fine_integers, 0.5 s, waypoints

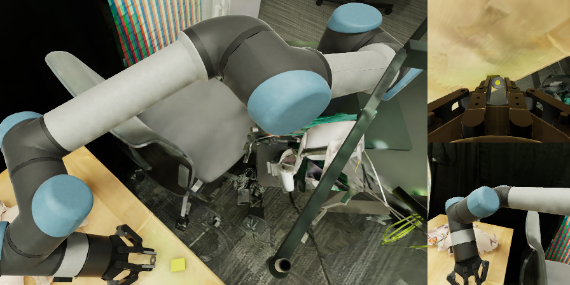R 466 589 32, -65 -5 -76, 7 -100 0, 19. Camera 320 628 689, 3 -46 -89, -100 -7 1
46626,58940,3192,29209,1025,-10811,1851

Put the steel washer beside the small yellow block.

44240,60032,1915,28375,2486,-11704,1721
